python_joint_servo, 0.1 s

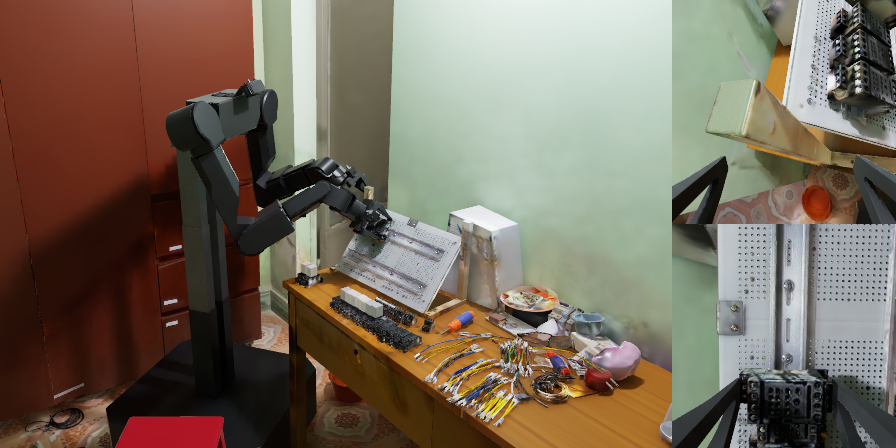R joints -21 -10 30 -95 -60 -60 29, 493 60 185, 69 43 -58, -33 -53 -78, 68. L joints -5 -19 -5 125 2 -14 -66, 373 216 205, 78 -3 -62, -35 -85 -39, 99. Camera 970 -1741 874, -31 89 -34, 94 33 0
right.servo_j([-0.374, -0.175, 0.531, -1.662, -1.047, -1.050, 0.504])
right.gripper.move(0.068)
left.servo_j([-0.085, -0.339, -0.094, 2.180, 0.033, -0.244, -1.144])
left.gripper.move(0.099)

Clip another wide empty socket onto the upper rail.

right.servo_j([-0.382, -0.171, 0.540, -1.654, -1.041, -1.065, 0.509])
right.gripper.move(0.055)
